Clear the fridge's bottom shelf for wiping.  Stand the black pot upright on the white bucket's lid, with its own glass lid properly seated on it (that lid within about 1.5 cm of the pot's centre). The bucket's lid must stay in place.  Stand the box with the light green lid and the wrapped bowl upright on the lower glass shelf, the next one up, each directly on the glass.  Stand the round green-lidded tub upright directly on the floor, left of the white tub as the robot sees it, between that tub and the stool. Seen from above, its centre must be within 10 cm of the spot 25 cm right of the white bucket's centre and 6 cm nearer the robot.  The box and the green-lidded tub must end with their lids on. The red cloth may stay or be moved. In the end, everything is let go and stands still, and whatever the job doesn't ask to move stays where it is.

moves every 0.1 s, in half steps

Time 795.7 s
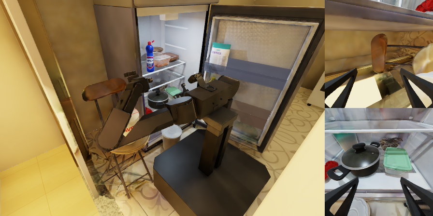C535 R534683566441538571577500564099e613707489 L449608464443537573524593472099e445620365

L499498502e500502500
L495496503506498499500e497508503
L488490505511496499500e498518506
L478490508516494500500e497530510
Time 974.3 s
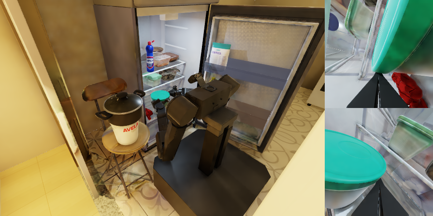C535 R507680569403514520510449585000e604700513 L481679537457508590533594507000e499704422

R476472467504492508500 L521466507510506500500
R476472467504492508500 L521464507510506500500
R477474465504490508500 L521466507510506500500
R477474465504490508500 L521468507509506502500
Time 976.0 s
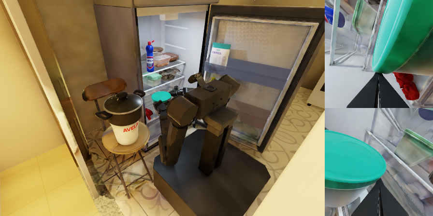C535 R509677560402517512502448585000e606701511 L484677526453509588534593509000e504706414

R494470401506474502500 L547468443509502495500
R493474398506472502500 L547468443508500494500
R489478397504472501500 L544472440508498494500
R487484396504472498500 L541474438508498494500
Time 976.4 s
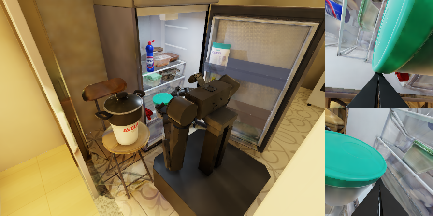C535 R510675550402520502491448585000e607702510 L488676514448511585538592511000e510707405

R484488394504470498500 L537478437506498492500
R482490394504470498500 L534478437506496492500
R479494394503470497500e511494509 L528480438506494489500
R477496393503468497500e511492515 L525484438506494489500
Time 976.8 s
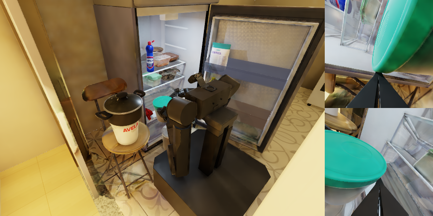C535 R509675540403524493481449584000e608701510 L490677503443514581541590513000e516707396

R477502393504468493500 L519488440506492489500e532490446
R473500392501468496500 L511492439506490489500
R469498394501468496500 L509494442506490489500
R464498393499466494500e478492521 L506500443503490487500
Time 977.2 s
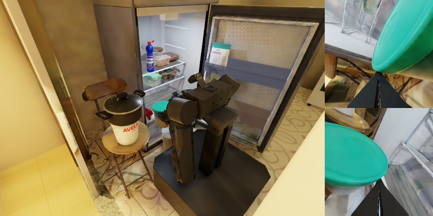C535 R506681528408535481465452580000e609699514 L491679489436519574547586518000e524704384

R459500396499466494500e473490527 L503504446504488485500
R463506397499468494500 L504506449506490487500
R468514398498470490500 L505514450504492485500
R466516399496470489500 L503514453504492485500
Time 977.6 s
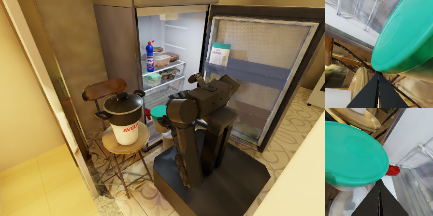C535 R502686519416545471450456575000e606697519 L490684479431526568554581523000e531700374

R470500418496474499500 L503500471506496492500
R473496423496478499500 L503498481505498494500e502488476
R477502424497480497500e471496507 L503502481506498492500e496488476
R475504420497478497500e468496507 L502506478505500494500
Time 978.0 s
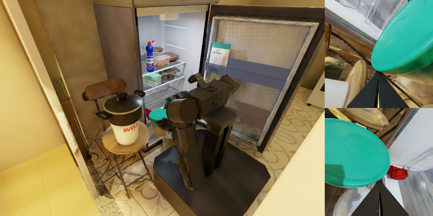C535 R499690514421551466443461572000e603696522 L489687473429529565557577528000e533698369

R483498429497480500500 L507506488502502494500
R488496436496482502500 L507504495
R487494437496482502500 L504504495504502495500
R486494436494482501500 L504508495502502494500
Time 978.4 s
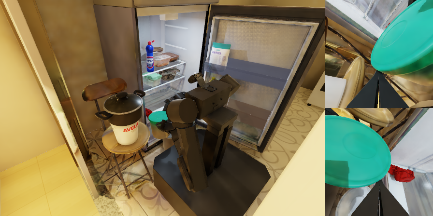C535 R498693512425555464439463570000e601695523 L489688471430531564559575529000e534696366

R486492436496482502500 L504506495
R484490438496484502500 L504504495504502495500
R484492435496484502500 L505506494504502495500
R483490436495484503500 L504502495e489494485
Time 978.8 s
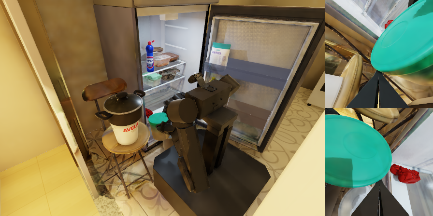C535 R497696510429559462436466569000e600694524 L488691469430533563561573530000e535695364

R484482440495484506500 L506498499e486496491
R486478444495486509500 L509494505503506500500
R487476447495488509500 L509492508504504498500
R487476447495488509500 L509490508
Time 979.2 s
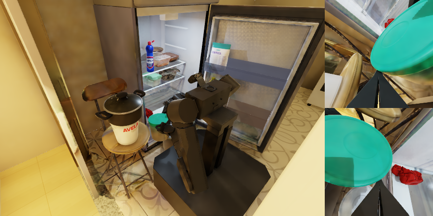C535 R497697509430560462435467568000e599694524 L488692469430533563561573530000e533694363

R487476447494488511500 L509490508
R487476447494488511500 L509490508
R488476449494488511500 L509490508503504500500
R488476449495488509500 L509490508503504500500
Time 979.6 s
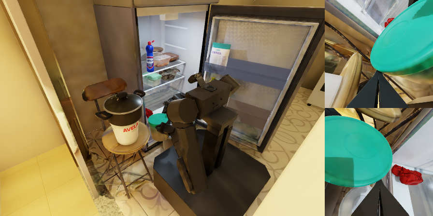C535 R497696509430560461435467568000e599694524 L488692469430534563562573529000e533694363

R488476449495488509500 L509488508504506501500
R488476449495488509500 L508488509504506501500
R487474447494488511500 L508488509504504501500
R487474447494488511500 L508488506504504501500
R486484439495486506500 L508496506505504497500
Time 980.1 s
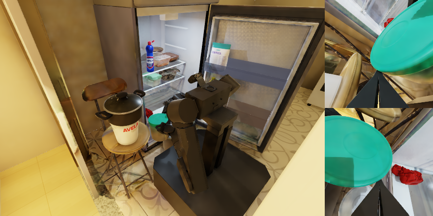C535 R497697509430560462435467568000e599694525 L488693469430534563562573530000e533694363

R483492429494484501500 L506504505505504494500
R480510424494482492500 L503522500505504491500
R477520418495478488500 L501532493506506489500
R475528417493478486500 L502542494505508488500
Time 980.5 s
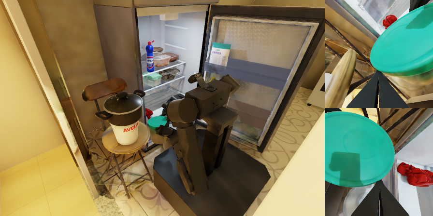C535 R496704508439569461430475566000e596693526 L487698467433537564567567531000e533693361

R475528420493480486500 L504542498505508488500
R477528424493482486500 L505540504506510487500
R477530424493482486500 L505538504504512485500
R476530423493484486500 L502536504504516485500
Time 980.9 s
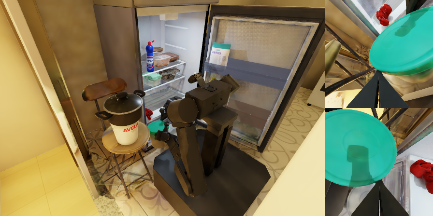C535 R496714506452578461425486564000e591691528 L486710466440544567576558529000e530691357

R473532423494486485500 L499534507506518484500
R476530423493486486500 L495532509504518485500
R476530423493486486500 L490526512506518487500
R476528426493488489500 L486516517507520488500
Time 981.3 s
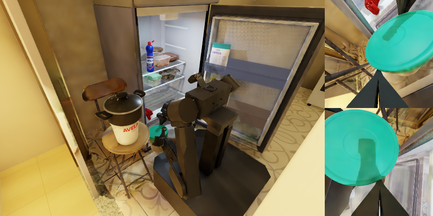C535 R495723505464586462423496564000e586690528 L485722464455553572586546520000e522688354

R474524424492488491500 L483508520506520489500
R476522426494488492500e456500484 L484504523506520489500
R475518427492490494500e457498486 L484500523506520489500
R475514427494490495500 L484498526506522489500
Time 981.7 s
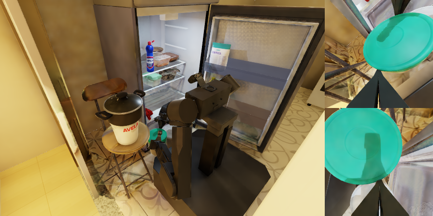C535 R494731503474589463424504565000e581689528 L482730463470560574593536507000e510686352

R475512427493490496500 L484496526506522489500
R473512426493490496500 L484494526506520489500
R473508426493490499500 L485492527506520489500
R472504427492492501500 L487490528508520491500
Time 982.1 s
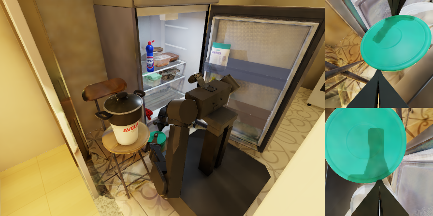C535 R494738502480591464425510566000e578689526 L479736463486565574596526495000e499683353

R472500427492492501500 L489488529508518494500
R472496430492492504500e466498485 L495484527508516494500
R472494433492490504500e469496487 L505484528508514494500
R476492436493488505500 L510480532508514494500
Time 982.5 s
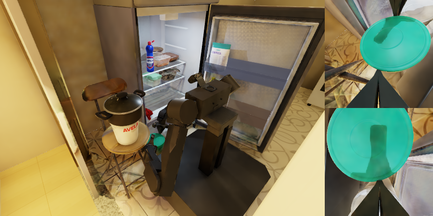C535 R495742500484592464426514566000e576689526 L475739462495568573597521487000e492682355

R473490439493492505500 L513478534509514492500
R468486435492492506500 L509480530511514493500
R468486432492492506500 L508480528511512493500
R470482436494490508500 L513478529511508496500
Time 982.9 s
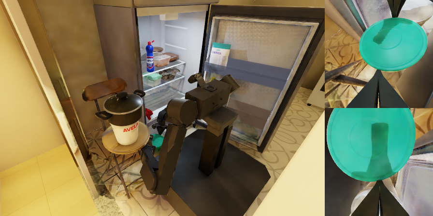C535 R495744499486592464428515567000e575689526 L474741462501569572597517482000e488681357

R470478436492490509500e475500487 L517472530511506499500
R470476439491490511500 L520468529511506499500
R472474440491490511500 L520466532513506500500
R473472441491490511500 L522464533513506500500
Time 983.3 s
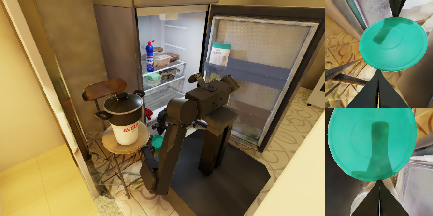C535 R494745499487593464428515567000e575689526 L474742462501570572597517482000e487681357

R473472441491490511500 L522464533513506500500
R472472443491490511500 L523464535514506499500
R472472443491490511500 L523464535514506499500
R472480440492492509500 L522472533512510495500
R471486437492492506500 L519480534512512492500
R471500432494492501500 L511494530510516488500
R468510426496494499500 L507506526508518484500
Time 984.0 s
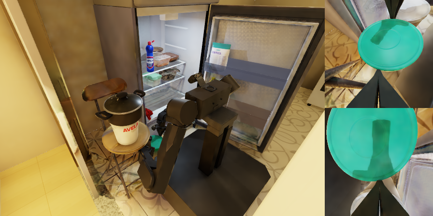C535 R495748499490593466429518568000e573689525 L474745462510569571597510476000e484681359

R466516419498494499500 L502516523506516484500
R464516418500494497500 L504520524507512482500
R466518419503494497500 L512522520510508482500
R464520418504494498500 L513522519511506483500
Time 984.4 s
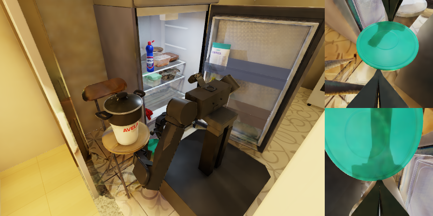C535 R494755497497596473432518571000e568689522 L472752461520569570596501471000e479681363

R466502422497492503500 L515506523509506489500
R470500423496492505500e463498472 L518502525510502491500
R471502429502494504500e466498472 L521498531516500490500
R469504430502492504500 L525504529513502490500
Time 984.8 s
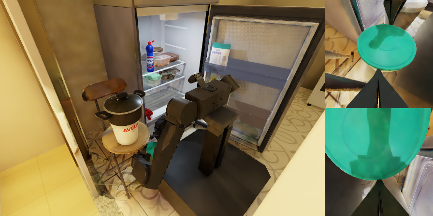C535 R494761494501598479434517573000e565689519 L471758458524566571596496472000e478681365

R467492433498492506500 L526498532512502492500
R469490438498494506500 L527494536514500493500
R467490439499494507500 L529492537514500493500
R470492436499494507500 L529494534514500493500
